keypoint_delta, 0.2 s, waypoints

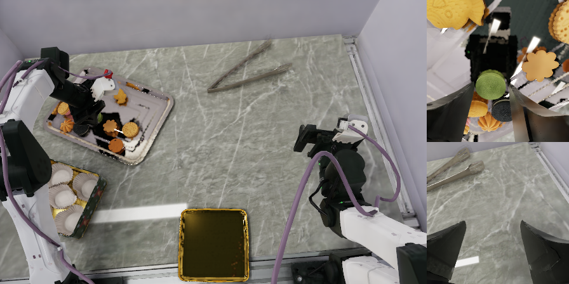R 264 671 318, 9 18 98, 99 8 -11, 83. L -383 771 427, 34 93 15, 41 0 -91, 56. Camera 790, -2 92 39, 100 2 0

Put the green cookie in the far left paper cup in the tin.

R500500500 L500500500498500504502500496
